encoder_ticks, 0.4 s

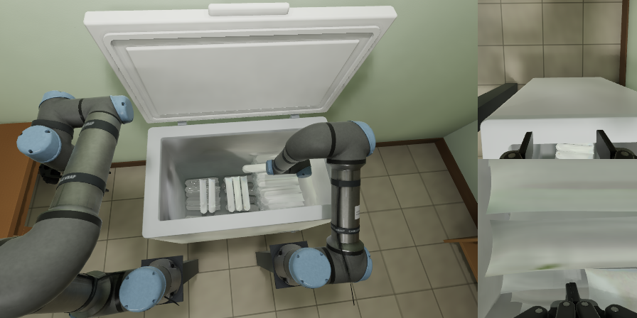R joints -92 -151 -110 -8 92 -182, 529 -400 421, 1 4 -100, 0 100 4, 0. L joints 93 -79 95 74 90 92, 351 409 910, 0 0 -100, 100 0 0, 64. Camera 78 1 1688, 38 -9 -92, -11 -99 5
1002,327,793,1962,3097,-24,0,3102,1148,3134,2888,3074,3098,64

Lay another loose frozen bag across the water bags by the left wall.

1014,332,785,1968,3117,-12,0,3102,1148,3134,2888,3074,3098,64
